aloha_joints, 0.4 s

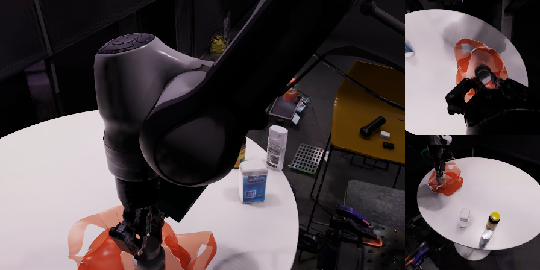R joints 8 14 8 -130 1 142 22, 512 152 117, 0 1 -100, 10 100 1, 40. Camera 273 506 595, 32 -79 -53, -93 -38 0
[0.148, 0.237, 0.141, -2.274, 0.022, 2.486, 0.381, 0.45]

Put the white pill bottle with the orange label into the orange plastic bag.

[0.160, 0.266, 0.134, -2.296, -0.005, 2.538, 0.405, 0.00]
